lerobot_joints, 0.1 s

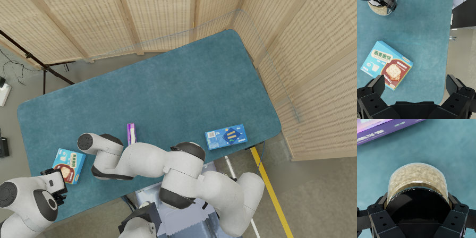R joints 39 39 9 -99 -8 137 132, 454 244 60, 0 0 -100, -83 56 0, 69. L joints 10 -34 15 -148 10 115 62, 332 416 317, 1 1 -100, -100 -2 -1, 85. Camera 211 -69 1343, 20 -7 -98, -37 -93 -1
{"right_j1.pos": 39.3, "right_j2.pos": 39.3, "right_j3.pos": 9.0, "right_j4.pos": -98.6, "right_j5.pos": -8.3, "right_j6.pos": 137.2, "right_j7.pos": 131.5, "right_grip.pos": 82, "left_j1.pos": 9.9, "left_j2.pos": -34.1, "left_j3.pos": 14.8, "left_j4.pos": -147.9, "left_j5.pos": 9.8, "left_j6.pos": 115.1, "left_j7.pos": 62.0, "left_grip.pos": 100}

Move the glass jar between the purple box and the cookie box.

{"right_j1.pos": 39.4, "right_j2.pos": 39.4, "right_j3.pos": 8.9, "right_j4.pos": -98.6, "right_j5.pos": -8.4, "right_j6.pos": 137.4, "right_j7.pos": 131.5, "right_grip.pos": 100, "left_j1.pos": 9.9, "left_j2.pos": -34.1, "left_j3.pos": 14.8, "left_j4.pos": -147.9, "left_j5.pos": 9.8, "left_j6.pos": 115.1, "left_j7.pos": 62.0, "left_grip.pos": 100}
